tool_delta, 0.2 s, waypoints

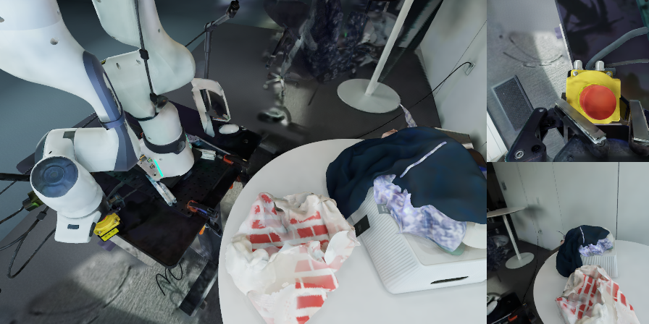R -408 652 340, -25 94 24, 70 0 72, 71. Camera 696, 0 75 66, 100 0 0

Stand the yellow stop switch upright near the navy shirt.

R502497490501500500460
